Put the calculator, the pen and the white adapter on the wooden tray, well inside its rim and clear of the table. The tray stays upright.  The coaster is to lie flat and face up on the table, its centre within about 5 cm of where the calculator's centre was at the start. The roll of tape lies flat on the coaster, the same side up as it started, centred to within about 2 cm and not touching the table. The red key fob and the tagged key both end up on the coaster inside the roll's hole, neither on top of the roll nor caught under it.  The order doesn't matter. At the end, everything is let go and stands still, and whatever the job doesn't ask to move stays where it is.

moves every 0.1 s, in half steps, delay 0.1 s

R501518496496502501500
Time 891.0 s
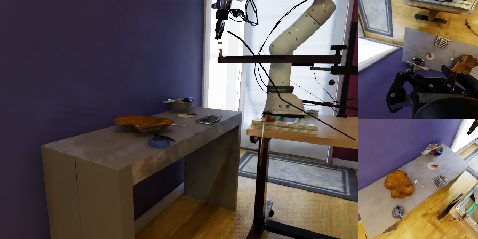C512 R554472660489598516468512406086e667412592

R501534491490502501500
R499580479479506505489
R496618470467510509489
R495652461458512512479
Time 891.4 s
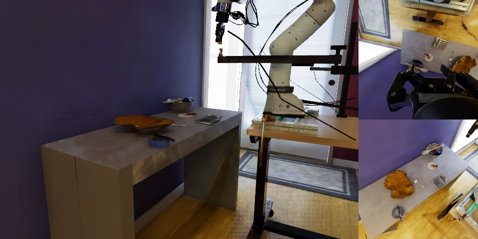C512 R555480657489599508466504406075e667412594

R495670455454512514487
R494676451453512516475
R493676449453512516485
R493676449453512518474
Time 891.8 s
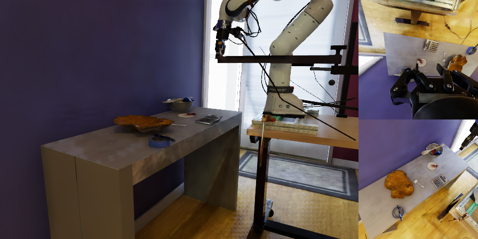C512 R555506650483597485459479411055e664410600

R494674451453512518482
R494670458456512519486
R494664464460512518494
R495648474467512513500
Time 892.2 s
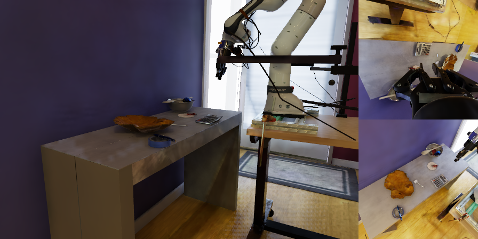C512 R555531641471588461457452423032e654406612

R497634484472510512500
R497620492478508510500
R496614499482506508500
R493610504484504508500
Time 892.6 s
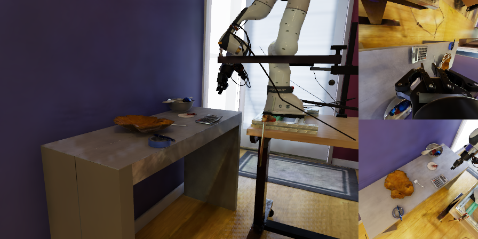C512 R555549635461577449457436436031e632405623

R491610503484502508500
R491614505484502508500
R493620504482502508500
R496604508485502507500
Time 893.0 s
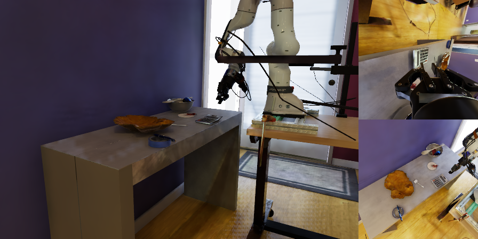C512 R554562632455568442459427446031e605410624

R497588510489500506500
R495558510493500504500
R489530510
R487510511
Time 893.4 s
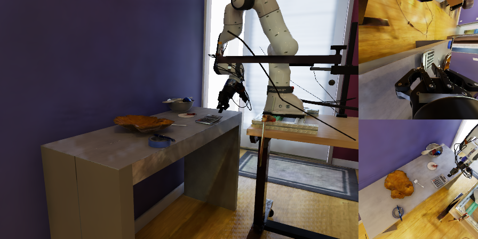C512 R556574632455565439459424449031e586419625

R484498510500500506500
R485494507500502506500
R489496506
R494498502
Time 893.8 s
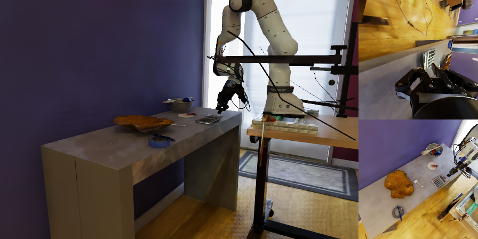C512 R554574633454564439460424449031e584421626

hold
hold
hold
hold
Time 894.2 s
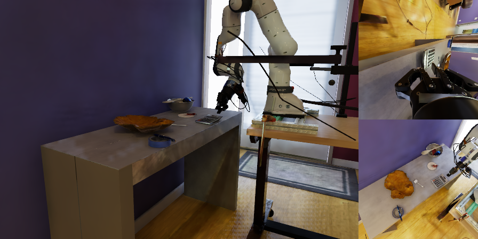C512 R554573633453564439460423450031e584421627

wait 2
R495510498
R490520495
R484536491
R479548488
R481548487
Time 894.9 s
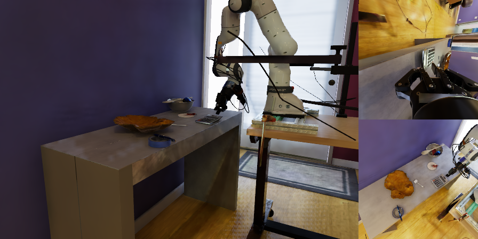C512 R551576632452564440461423450031e581423626

R485540486501496497500
R489530487
R489518487
R491512486
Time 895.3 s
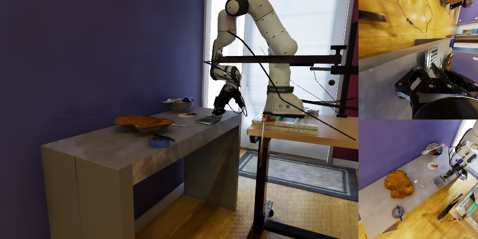C512 R549580629453564439461423450031e577426626

R490508484
R496508489
R500508494
R501506497
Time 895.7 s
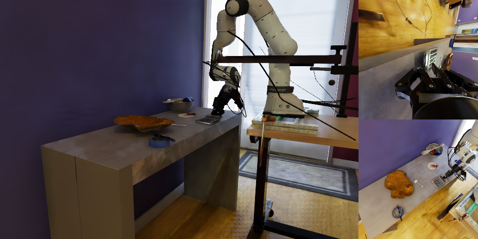C512 R547580627452563439461422450031e577427625

R504506499
R504506499
R504506499
R504506501
R503506503
R503504503
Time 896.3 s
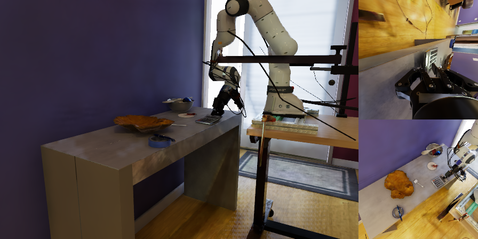C512 R547581626453564439461423449031e577427625

R502502506
R502500506
hold
hold
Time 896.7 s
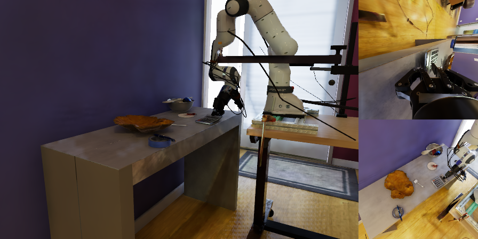C512 R548581627453565440461424449031e576427624

hold
hold
R499498498498500501468
R499498498498500501468
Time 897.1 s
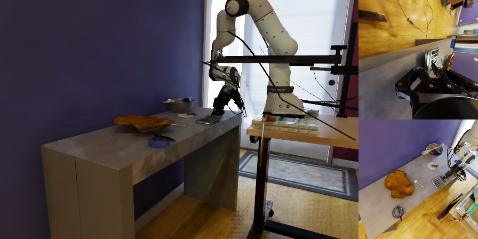C512 R548581627453565440461424449028e576427624

R499498498498500501472
R499498498498500501481
R499498498498500501485
R499498498498500501485
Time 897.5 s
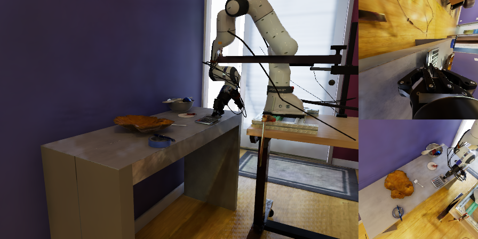C512 R548581627453564439461423449015e577426624

R499484498500500500485
R500470500
R494450496
R489430493
R456414477498500501490
R426404462496502501487
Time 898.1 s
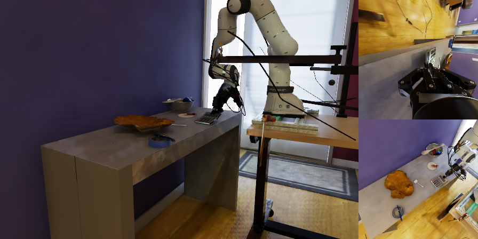C512 R545575627453563438462423450011e581423623

R390406444496500501489
R369412431495500504490
R352426424495500504490
R341440425
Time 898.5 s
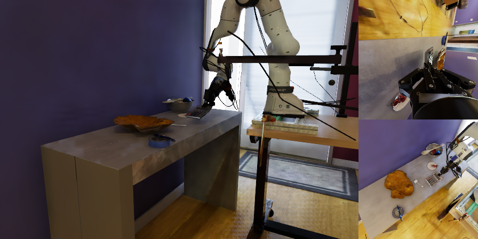C512 R527564618452560436464420452010e587417618

R338454428497502503490
R337464431495502504490
R336476435495502504490
R335490438494504502490
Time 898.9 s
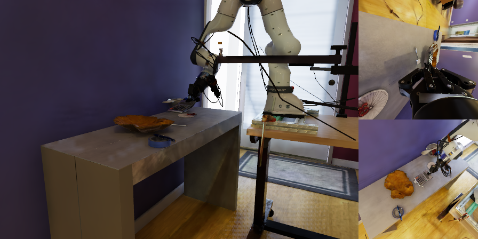C512 R503556606451557434466418454010e585418613

R331502439496504501490
R328510436496502501490
R325516433496502501490
R321520434494502502490
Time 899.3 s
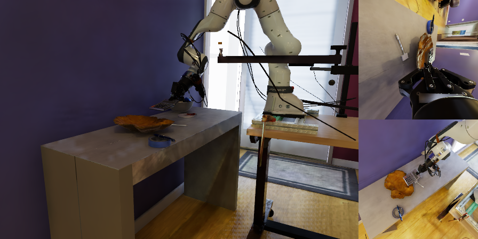C512 R479554596449554433468416457010e577425609

R331526439
R342530446496504501490
R372534459
R396536468496504501490
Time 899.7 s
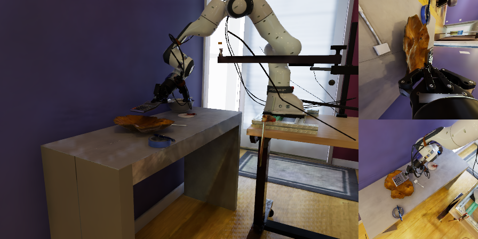C512 R458557587449552431469415458010e568435606

R428540482
R451542493
R468540500
R478534503
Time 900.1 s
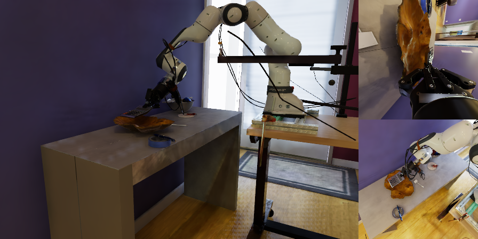C512 R451563584450552431469414459010e562443604

R482518502
R482506504
R484496503
R484492503499504504490
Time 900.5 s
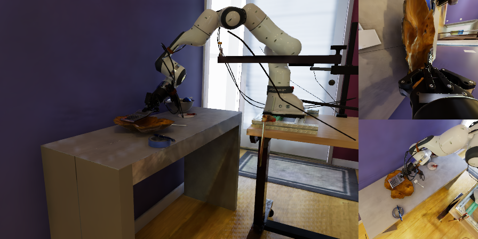C512 R451567584450552431468415459010e560447604

R486490503
R488492502
R490494501
R494496502
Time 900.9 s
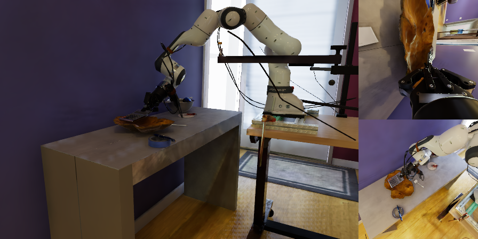C512 R449566584448551431468414460010e560447604

hold
hold
hold
hold
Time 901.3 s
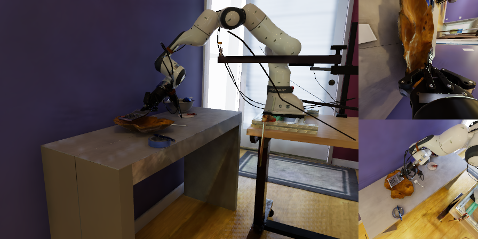C512 R449566585448551432469414460010e560447605

R502498499500500500517
R502498499500500500517
R502498499500500500516
R502498499500500500508
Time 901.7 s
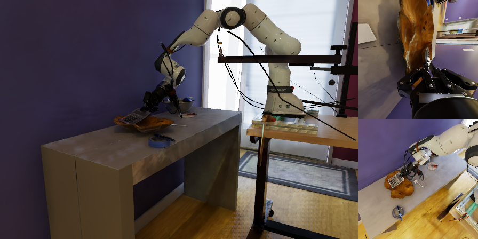C512 R449566585447551432469414460026e560447605

hold
hold
R502500499508500493500
R502502499516500486500
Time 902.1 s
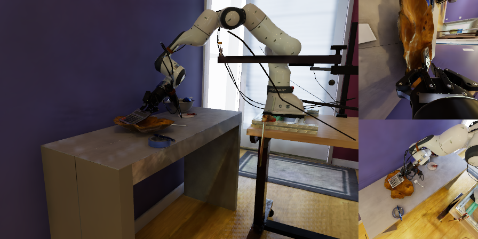C512 R449566585447551432469414459026e560446604

R503506497533500472508
R504508492546498461508
R504508492553500457513
R502508495555500458507
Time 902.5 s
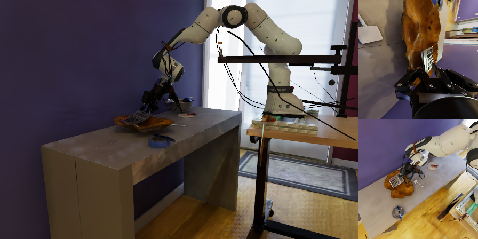C512 R449568585457570443458429444036e562445599

R510506509545502466509
R517506526535502473500
R521490537521504482500
R523472543513504487500
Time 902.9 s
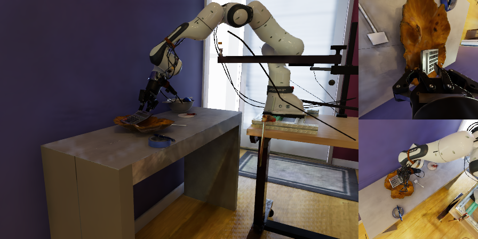C512 R450567585467585458450447432046e564444591

R527458524509504489500
R538446500509502489500
R557452443516504480500
R572464395525506475500
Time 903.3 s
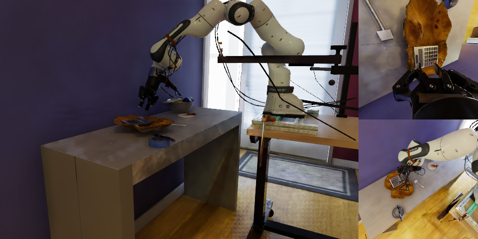C512 R451561587469587462447451430046e567441588

R578482357531508468500
R579498342536510469500
R572510346538512470495
R566518359538514470495
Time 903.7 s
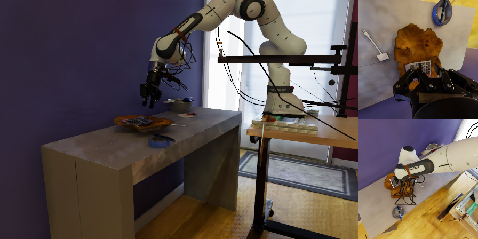C512 R461557561481595475440469426044e574438576

R559528370540514467500
R546534374542514467500
R535538380542514469500
R526542383541512471500
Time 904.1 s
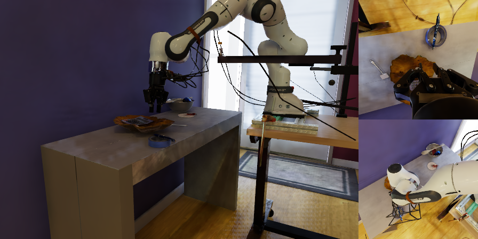C512 R472559536496599490433490426040e579444564

R520544398540512476500
R514544411537510479500
R510542429534508482500
R507542439530506483500
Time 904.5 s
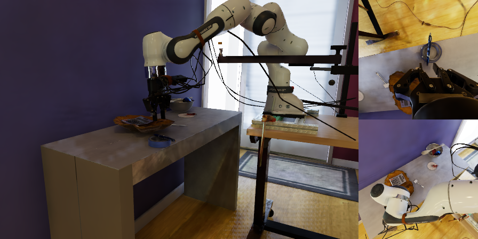C512 R477564518509600502430508429040e577457557

R500536458527506487500
R497532472522506490500
R493524492518504496500
R493518504514504497500
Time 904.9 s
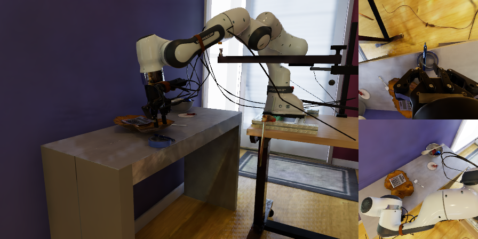C512 R478567510514599509430516431040e573469556

R498512511512502498500
R500508513512502498500
R503506514512502498500
R506506513512502498500
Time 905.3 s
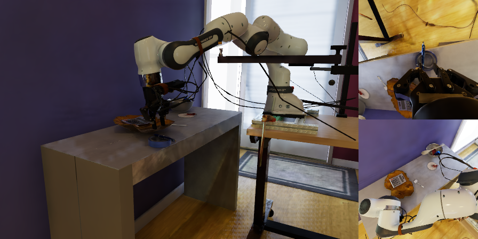C512 R477568510515598511430518431040e571474557

R505508509510502499500
R502508506506502500500
R501504502
hold
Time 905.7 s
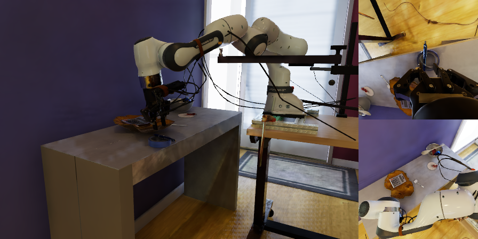C512 R478569511515598515429521432040e570476558

hold
R500496500
hold
hold
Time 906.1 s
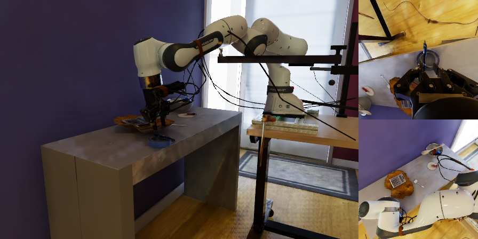C512 R478569512515598515429521433040e570477558

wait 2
R505514502500498500500
R507528502499496498500
R508542506499494498500
R509550508500492500500
R505550509499492503500
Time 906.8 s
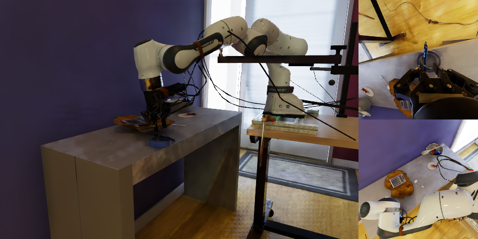C512 R479572512516597515430522432040e570478558

R503546509499492503500
R505538509499494503500
R504532507499494503500
R503522503499494503500
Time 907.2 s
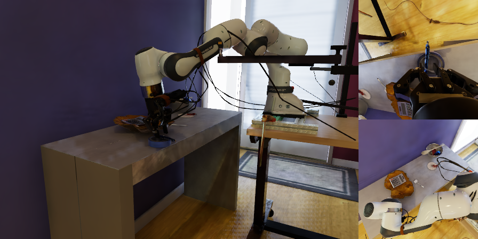C512 R480578513517597515431522432040e570479557

R501514502499494503500
R498508501499496504500
R498506501499496504500
R498506501499496504500
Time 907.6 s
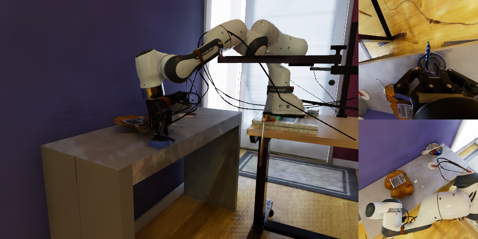C512 R480579513517597515431522431040e571479557

R499506503499496503500
R501504502
hold
R499494503
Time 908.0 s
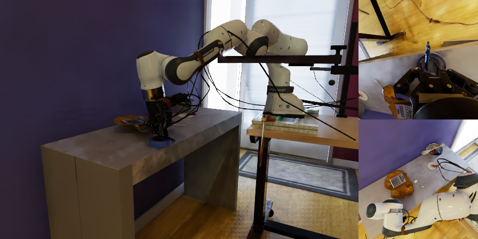C512 R480581513515598515432521430040e571479556

R501492502
R501492502
R501494502
hold
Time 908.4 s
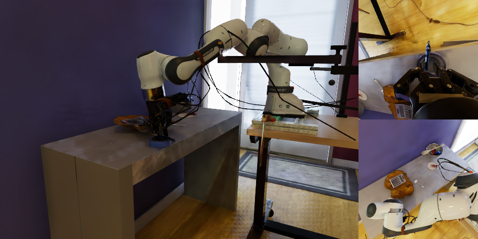C512 R480580513515598515432521430040e571478556

hold
hold
R500502500500500500460
R500500500501500502460
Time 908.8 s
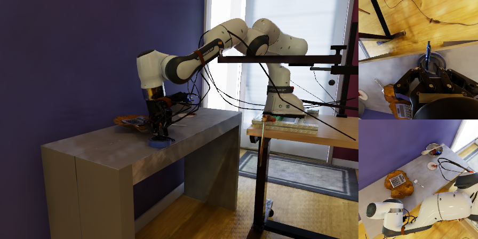C512 R480580513515598515432521430037e571478556

R498500501501500502462
R500500500500500500472
R499500498500500500480
R500498500500500500488
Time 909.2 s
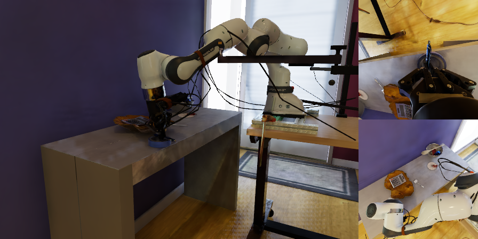C512 R480580513515598515432521430011e572477556

R500498500500500500489
R500484500500500500489
R500472500
R500452500
R503436501
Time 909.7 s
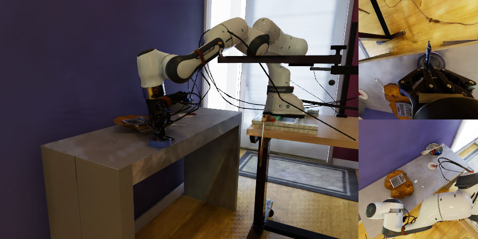C512 R480577513514598515431520430011e572475556

R496426527497520499490
R491422554496540499490
R482436589492566501490
R475452606485584501490
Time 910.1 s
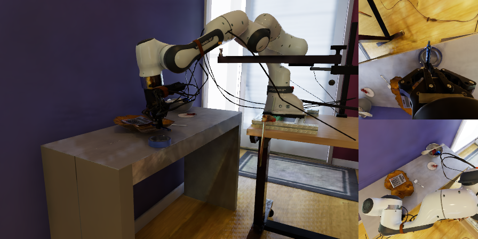C512 R476567519513598513422518440011e572467558

R469472614482594504490
R466486617483598506490
R465496615484598510490
R465500609487598511490
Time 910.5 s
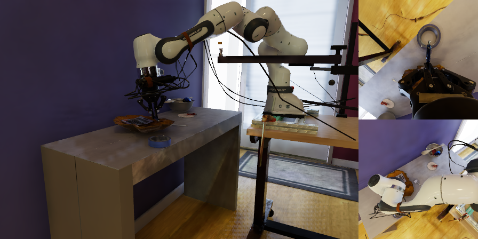C512 R469563539512599500403511480011e572458563

R466504605487598513490
R463504601489598512490
R461510598492596513490
R459512596492594513490
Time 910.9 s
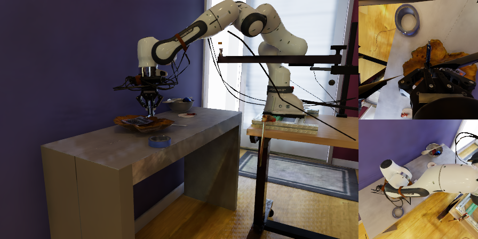C512 R463565558503600494404504527011e571453566

R465518571494576513490
R472522550495560510490
R479528520494538506490
R482534502495524504490
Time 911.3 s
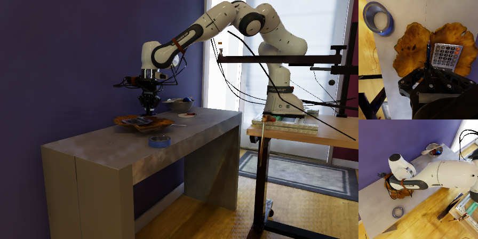C512 R460568570496600494417500556011e570452568

R482536491495514504490
R479540488495510504490
R478532486495506504490
R477522489495506504490
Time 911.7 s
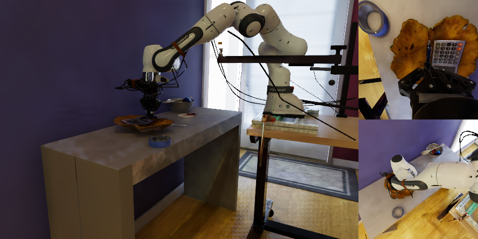C512 R461572570495600494419500559011e570453568

R477514487495506504490
R477508487494506502490
R477508487494506502490
R477508487494506502490
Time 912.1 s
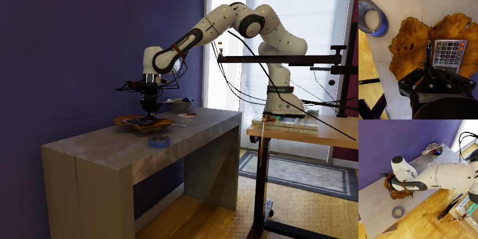C512 R460573570495600494419500559011e569454568

R477506489494504502490
R480506492
R486506496
R493504498
